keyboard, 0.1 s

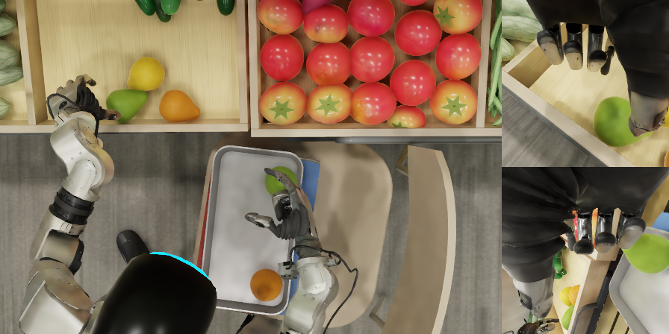R -95 1103 -121, -95 17 26, -31 -41 -86, 68, tips -16 -67 142, -15 -155 136, 5 -90 98, 16 -92 90, 31 -98 80. L -380 1152 36, 35 93 -15, -62 34 71, 68, tips -24 65 139, -23 152 133, -3 95 93, 11 99 86, 25 101 78. Camera 1457, -10 99 -6, 100 10 0

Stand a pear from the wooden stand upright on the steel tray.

R> x2 L> d1 f6 s1 z4
